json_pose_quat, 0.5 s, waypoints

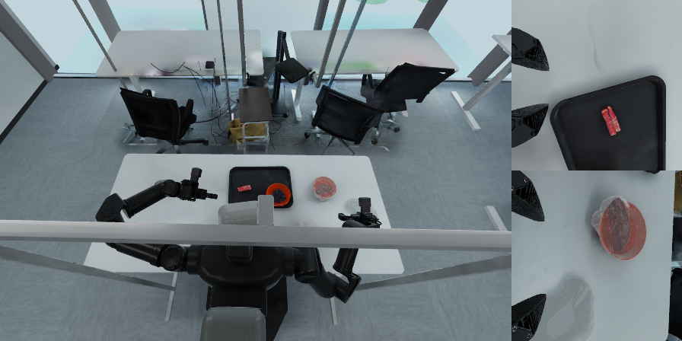R 324 -577 141, 58 2 -82, 8 -100 3, 92. L 408 205 139, 29 -39 -88, -24 -91 33, 44. Camera -140 -47 1351, 52 0 -85, 2 -100 1
{"right": {"position": [0.324, -0.577, 0.141], "rotation": [0.001, 0.952, 0.041, 0.304], "gripper": 0.092}, "left": {"position": [0.408, 0.205, 0.139], "rotation": [0.187, 0.964, -0.095, 0.166], "gripper": 0.044}}

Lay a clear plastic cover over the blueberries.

{"right": {"position": [0.364, -0.745, 0.060], "rotation": [0.049, 0.942, -0.162, 0.291]}, "left": {"rotation": [0.187, 0.964, -0.094, 0.167]}}
